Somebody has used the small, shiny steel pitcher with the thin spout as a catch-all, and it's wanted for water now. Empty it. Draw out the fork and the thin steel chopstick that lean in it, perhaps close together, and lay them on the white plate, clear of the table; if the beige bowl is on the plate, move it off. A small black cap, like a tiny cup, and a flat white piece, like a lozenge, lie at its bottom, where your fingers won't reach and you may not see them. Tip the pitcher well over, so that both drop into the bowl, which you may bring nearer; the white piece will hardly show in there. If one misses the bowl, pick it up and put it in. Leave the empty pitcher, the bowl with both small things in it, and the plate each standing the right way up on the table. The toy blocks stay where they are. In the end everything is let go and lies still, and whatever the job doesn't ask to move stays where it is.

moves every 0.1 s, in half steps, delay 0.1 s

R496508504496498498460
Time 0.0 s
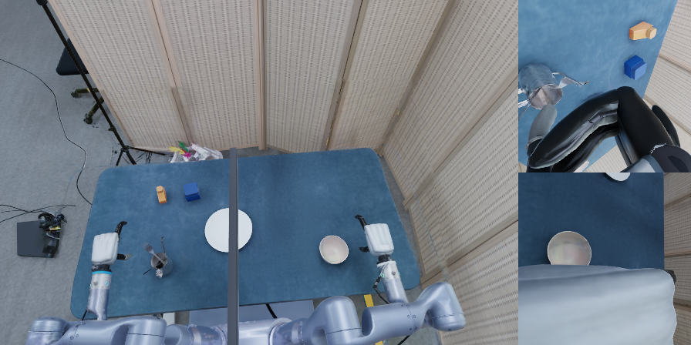C557 R583766360451576544488445582100e603703283 L373770359541572556493441580104e367707274

R489518507492496495460
R479536515485494491465
R470552520477492486481
R466558524473490486495
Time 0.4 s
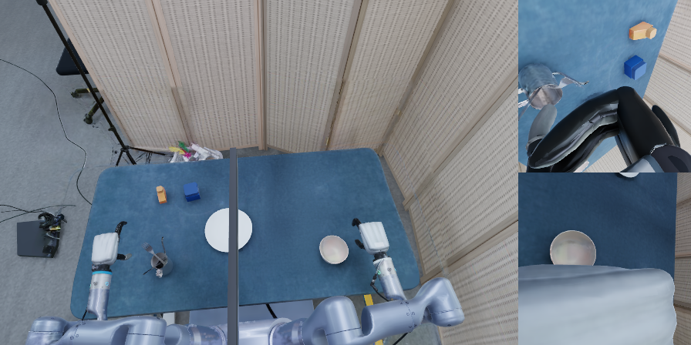C557 R580772362454581536483452586043e602702286 L373770359541572556493441580104e367707274

R466558524473490486500
R475546518481492489500
R473546518481492489500
R470556520475490486500
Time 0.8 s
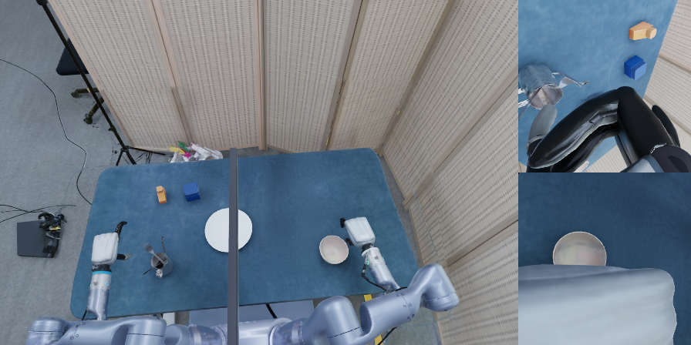C557 R574781366460589521474467591039e601700293 L373770359541572556493441580104e367707274

R469546518479492490500
R475544516479492488500
R473548516479492488500
R473544516481492489500
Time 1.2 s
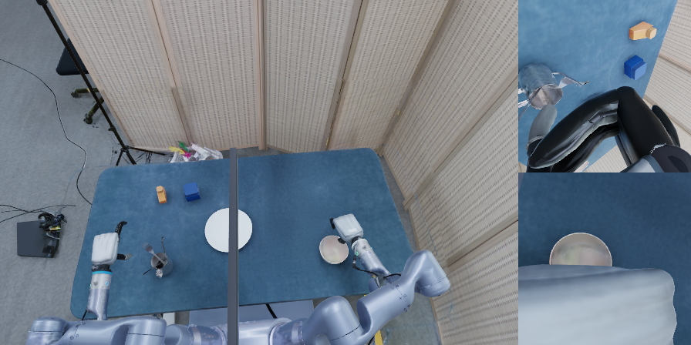C557 R569791370467594504466484593039e598699301 L373770359541572556493441580104e367707274

R485528509488496495500
R490524505490496495500
R492528503488496493500
R488526503488496493500
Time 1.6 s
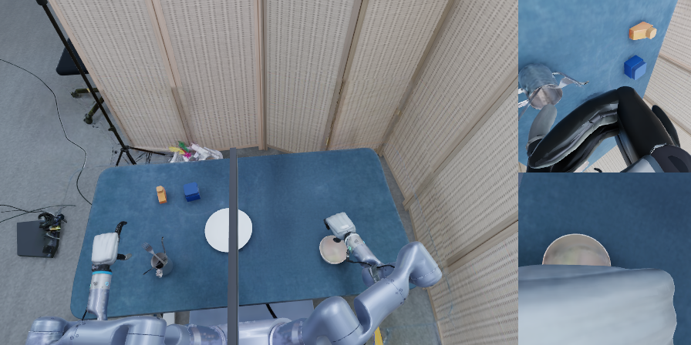C557 R565798373474596492461497592039e594699308 L373770359541572556493441580104e367707274

R494520504490496495500
R494518504492496497500
R496514502494498496500
R494516500494498498500
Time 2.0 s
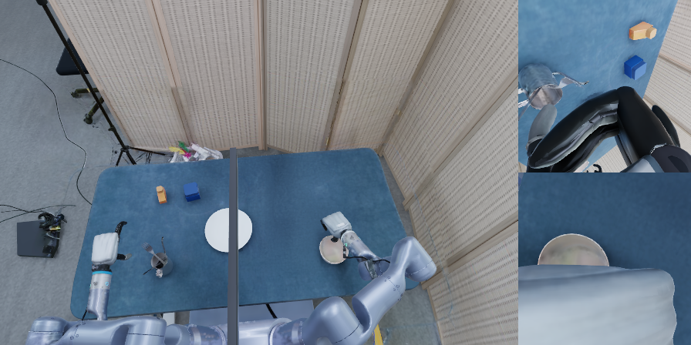C557 R564802374478597486459504591039e592699311 L373770359541572556493441580104e367707274

R496516498494498498500
R498518498492496495500
R498510500
R498504500
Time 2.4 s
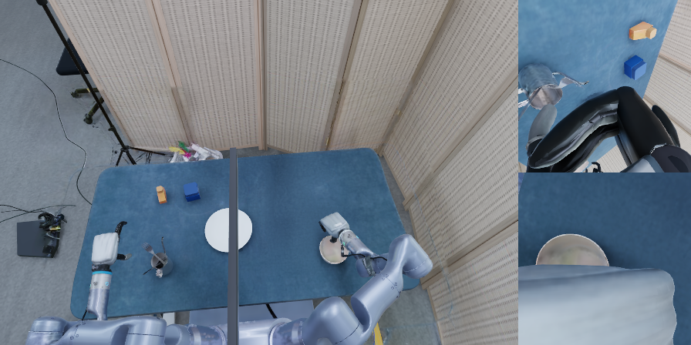C557 R563805374480596482458508590039e591699313 L373770359541572556493441580104e367707274

hold
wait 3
R498518498
R498532498
R500532496
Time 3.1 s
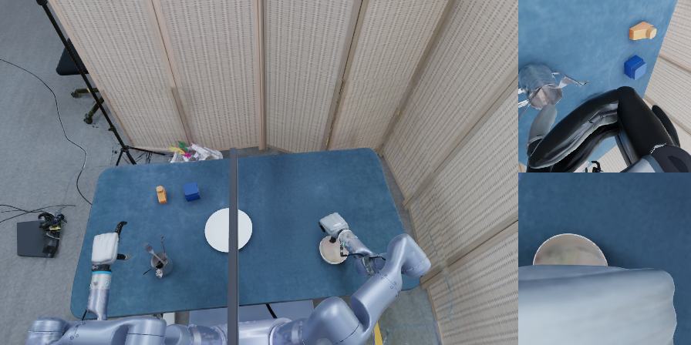C557 R563807374481596481458509590039e590701313 L373770359541572556493441580104e367707274

R500526498
R500520500
R498516500
R500514500
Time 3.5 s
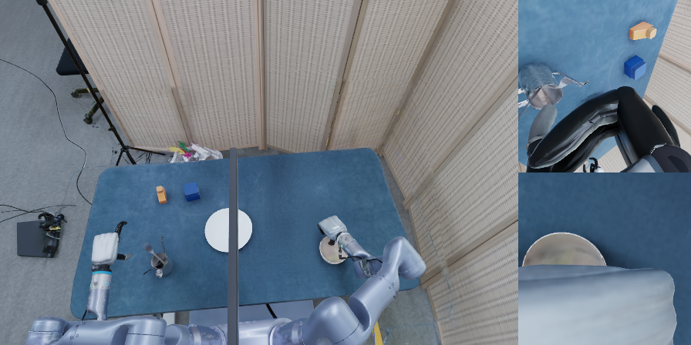C557 R563812374481596481458509590039e590706314 L373770359541572556493441580104e367707274

R500514498
R500516498
R500512500
R500506500
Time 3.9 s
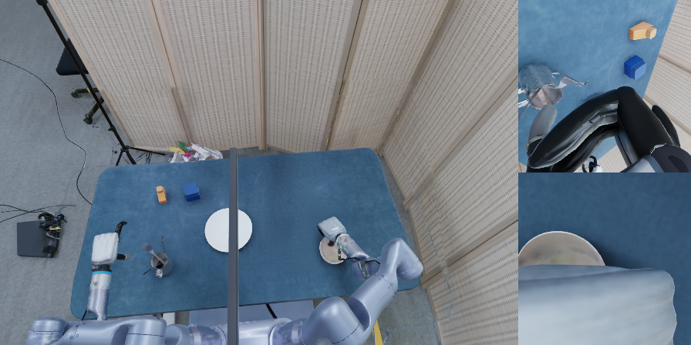C557 R563815374481596481458509590039e589709314 L373770359541572556493441580104e367707274

hold
hold
hold
R500500498500502500462
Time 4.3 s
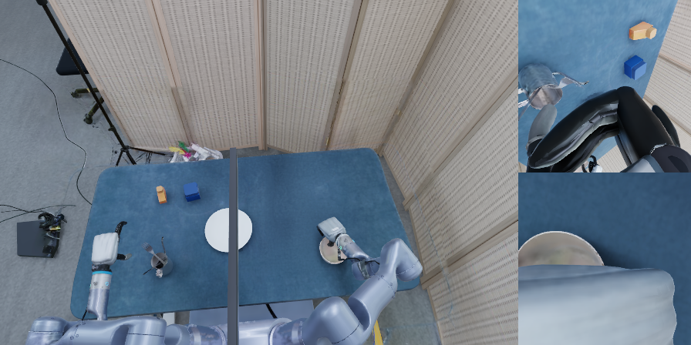C557 R563816374481596481458509590039e589710314 L373770359541572556493441580104e367707274

R500500498500502500462
R500500500500500502495
hold
hold
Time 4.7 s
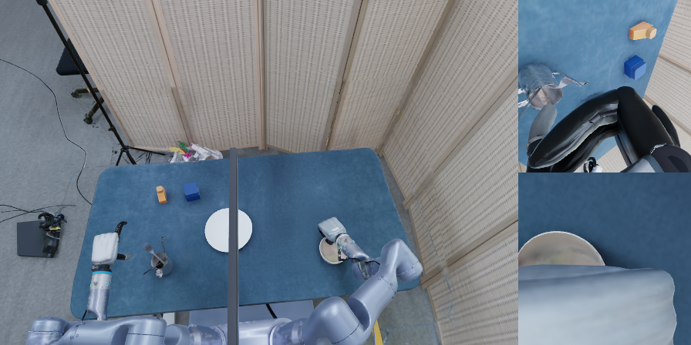C557 R563816374480596481458509590002e589710314 L373770359541572556493441580104e367707274

hold
R498484500
R498466500
R502454506
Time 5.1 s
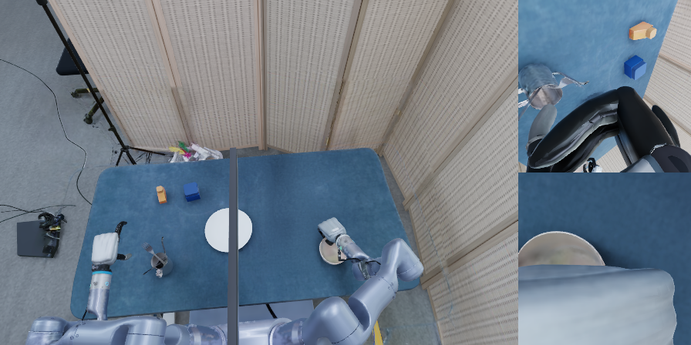C557 R563814373480596480458510590002e590708314 L373770359541572556493441580104e367707274

R503454508
R502472506
R502488506
R500496504
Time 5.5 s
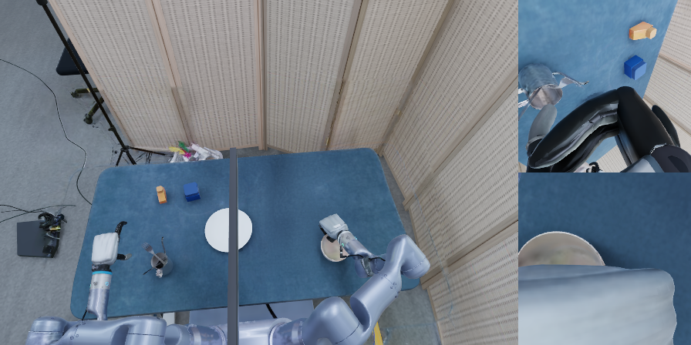C557 R563808373480596481458509590002e590702313 L373770359541572556493441580104e367707274

R502496504
R502496504
R500498504
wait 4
R486500497500498500500
R472502494500494500500
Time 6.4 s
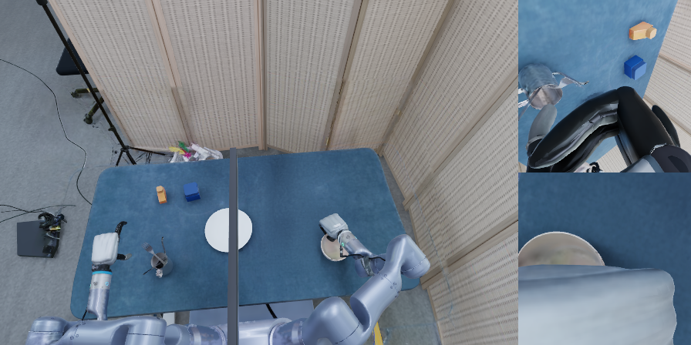C557 R563807374480596481458509590002e590702314 L373770359541572556493441580104e367707274

R449502488500490502500
R433502483500488500500
R437502483500490502500
R439502484500490502500
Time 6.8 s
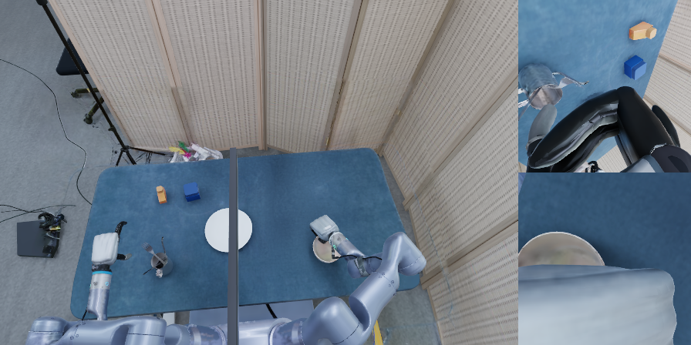C557 R552808371482596480451509587002e588702316 L373770359541572556493441580104e367707274

R437504483500488500500
R427504481498488502500
R455504487498494502500
R455504487498492502500
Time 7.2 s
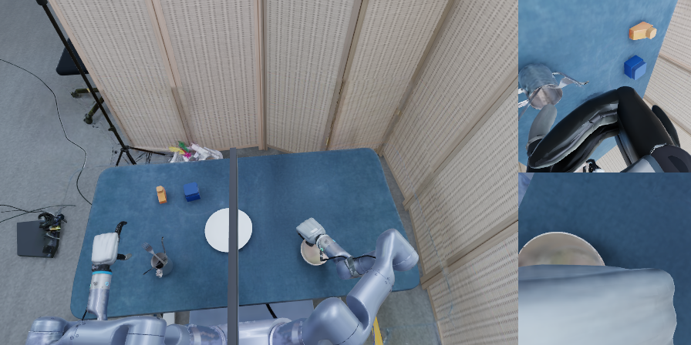C557 R540808369483596479444509582002e585704319 L373770359541572556493441580104e367707274

R443504484500488500500
R425504479500486500500
R453504485498492500500
R455502487498494502500
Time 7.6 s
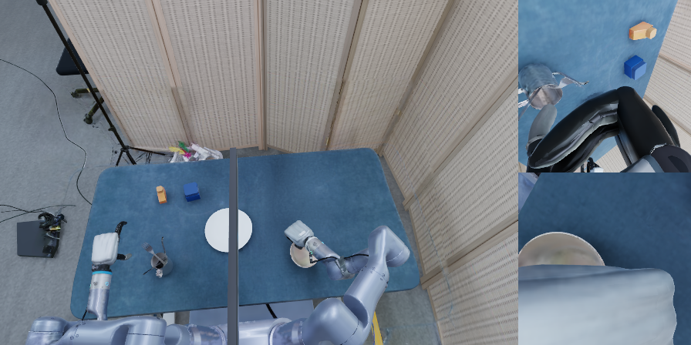C557 R529808366486596478438508578002e582706322 L373770359541572556493441580104e367707274

R443504484500490500500
R425504477498486502500
R453502487498492500500
R455502489500492500500
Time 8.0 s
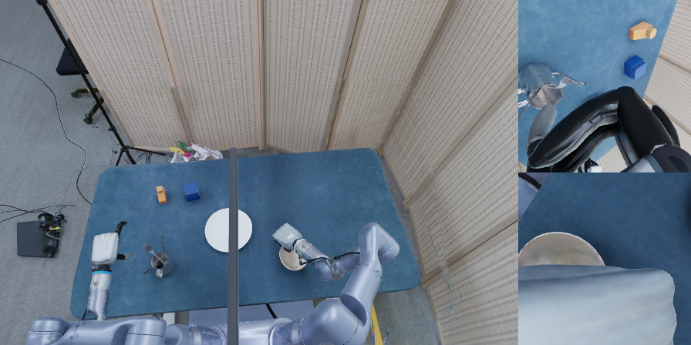C557 R517809363487596476432509573002e576708327 L373770359541572556493441580104e367707274

R441504484500490500500
R425504479498486502500
R451500486498492502500
R455502489500492500500
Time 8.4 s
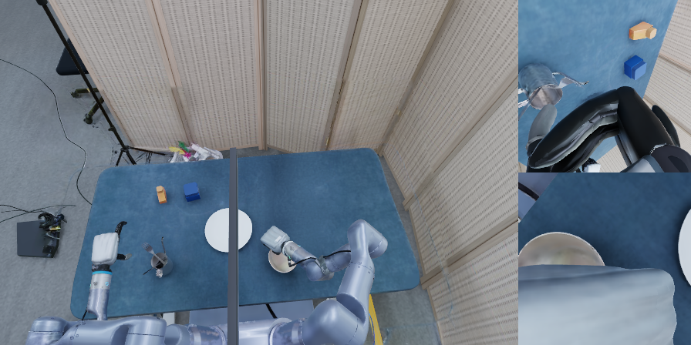C557 R505809360489596475427509567002e569710330 L373770359541572556493441580104e367707274

R441504484500488500500
R425502479500486500500
R455502489500492500500
R455502489498492500500
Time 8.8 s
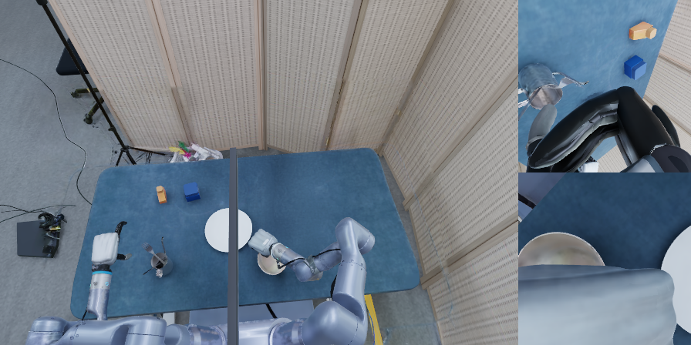C557 R494809357491596475422509561002e562712333 L373770359541572556493441580104e367707274

R443504486500488500500
R425502477500486502500
R455504485498492500500
R453502487498492500500
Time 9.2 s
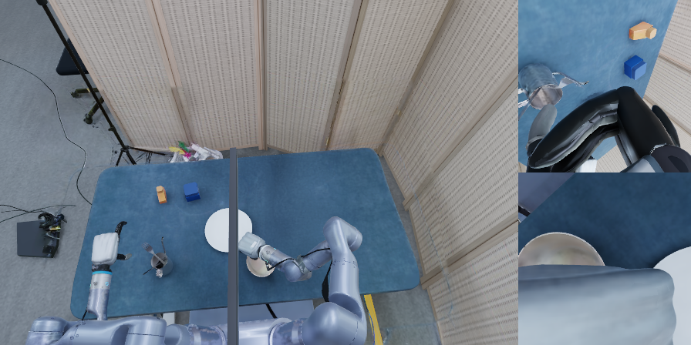C557 R484809355492596474418508556002e555713335 L373770359541572556493441580104e367707274

R441504486500488498500
R427502479500484500500
R455504485498490500500
R455504487498492500500
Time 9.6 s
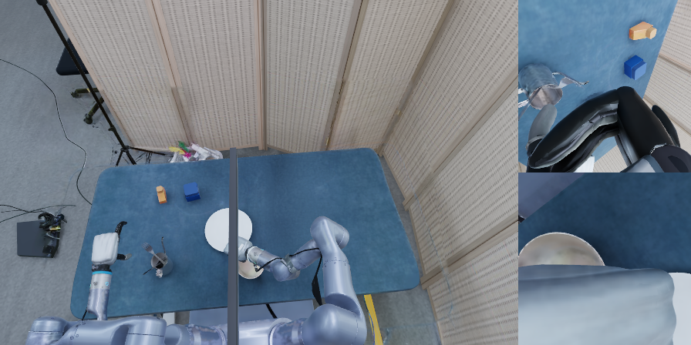C557 R471810352495596474413508549002e545714337 L373770359541572556493441580104e367707274

R441504484500490500500
R427502477500486500500
R455504483498490500500
R455504487500490500500
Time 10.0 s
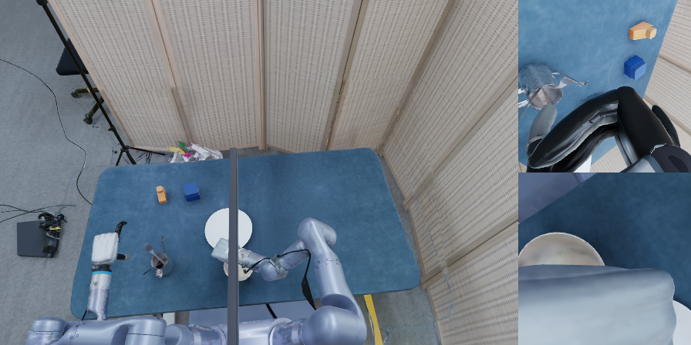C557 R461810350496596473410508543002e537715337 L373770359541572556493441580104e367707274

R445506486500488498500
R437504477498488500500
R457504483498492500500
R467510488500492500500
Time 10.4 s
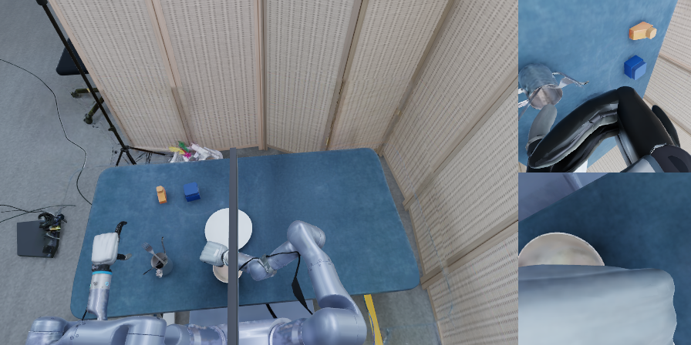C557 R450811348498596473407509536002e529715336 L373770359541572556493441580104e367707274

R471514490500492500500
R475514488500492500500
R481510491500492500500
R484508493498494500500
